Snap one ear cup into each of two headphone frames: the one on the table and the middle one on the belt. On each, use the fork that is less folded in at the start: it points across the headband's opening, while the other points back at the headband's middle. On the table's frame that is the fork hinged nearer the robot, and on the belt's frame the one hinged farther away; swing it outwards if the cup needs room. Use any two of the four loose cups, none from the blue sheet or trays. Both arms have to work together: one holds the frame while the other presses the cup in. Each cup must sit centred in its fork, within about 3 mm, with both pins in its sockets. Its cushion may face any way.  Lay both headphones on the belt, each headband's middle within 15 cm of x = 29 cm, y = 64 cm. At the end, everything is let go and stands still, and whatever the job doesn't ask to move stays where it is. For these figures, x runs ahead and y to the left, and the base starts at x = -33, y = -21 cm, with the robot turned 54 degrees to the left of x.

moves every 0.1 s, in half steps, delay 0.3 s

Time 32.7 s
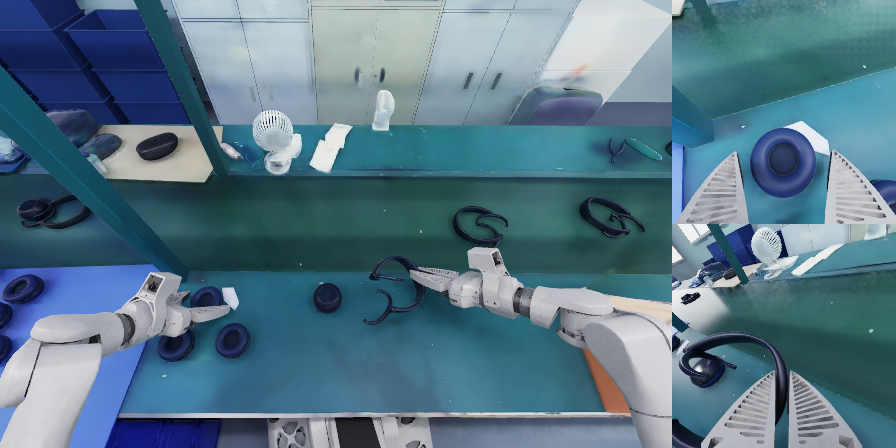C555 R552672333438559552578535552014e605627210 L414684316516585550595500469115e419598195 E500530

L500500500500500500460
L500500498500500500460
L500500498500500500460
L500500500500500500460
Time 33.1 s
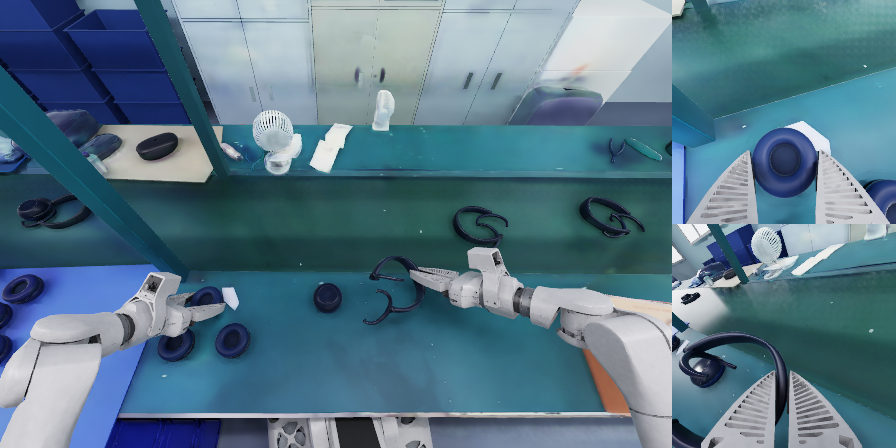C555 R552672333438559552578535552014e605627210 L413684316516585550595500469084e419598195 E500530

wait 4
L500484498
L500470498
L513444499502502499490
L523426499505502495490
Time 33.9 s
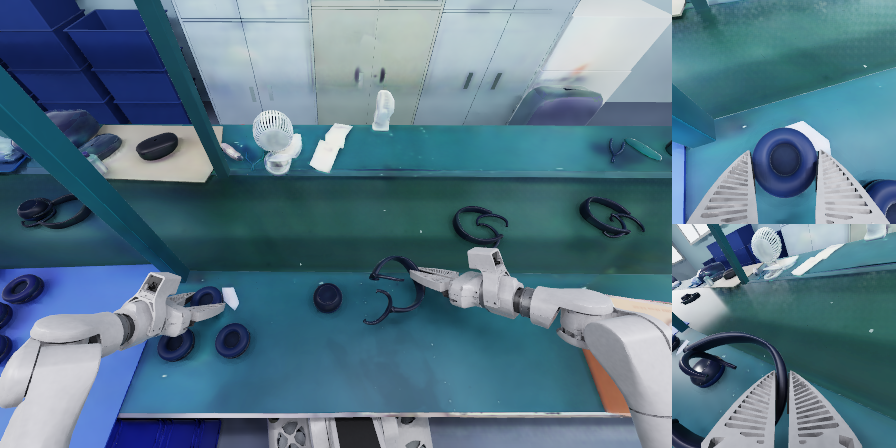C555 R552672333438559552578535552014e605627210 L413684316516585550595500469084e419598194 E500530

L544444496511500490490
L566476491513502487490
L580496484513504487490
L580496484514504485490
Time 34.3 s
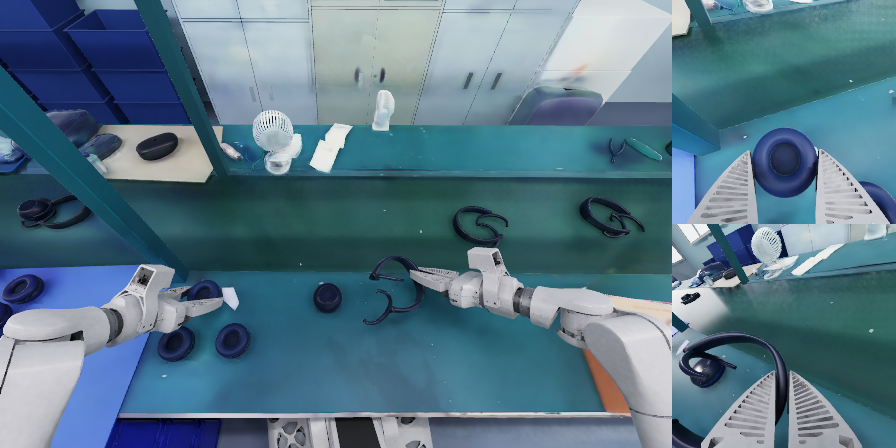C555 R552672333438559552578535552014e605627210 L416672316518583553595499468084e418598192 E500530

L582496484514504485490
L581494486514504485490
L583492487514504485490
L581490488516504485490
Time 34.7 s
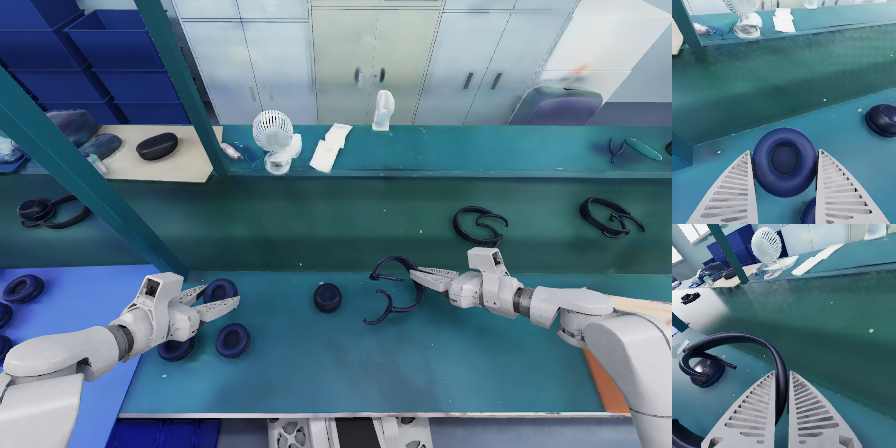C555 R552672333438559552578535552014e605627210 L430668315526575561594495467084e421606183 E500530

L581488488516504485490
L581488488514504485490
L579488488514504485490
L577486489516504485490
